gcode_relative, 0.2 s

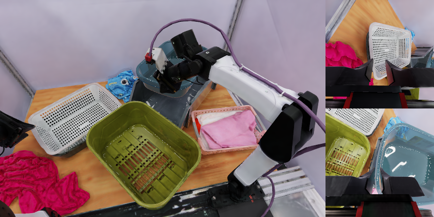R 362 -106 255, 49 57 -65, 84 -50 20, 18. L 337 413 172, 79 -5 -61, 38 -74 56, 40. Camera -121 -3 717, 63 -14 -76, -21 -98 0

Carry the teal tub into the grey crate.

T1 G91 G1 X5.1 Y-0.2 Z-1.2 A-0.1 B0.2 C-0.7 S0.0
T2 G91 G1 X-0.9 Y4.5 Z-3.7 A-0.1 B0.0 C1.2 S39.1
